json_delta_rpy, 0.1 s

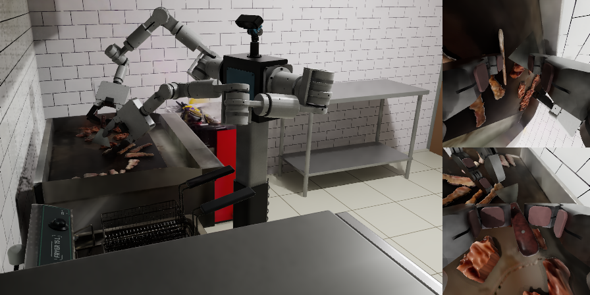R 637 -405 448, 57 55 -61, 79 -58 20, 0. L 641 -272 419, 31 -71 -64, 26 -58 77, 71. Base. Camera 1289 1551 1069, -54 -77 -34, -82 58 0

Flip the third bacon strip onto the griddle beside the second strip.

{"right": {"position": {"x": 1.2, "y": -2.6, "z": 3.1}}, "left": {"position": {"x": -0.8, "y": 1.1, "z": 6.0}}}
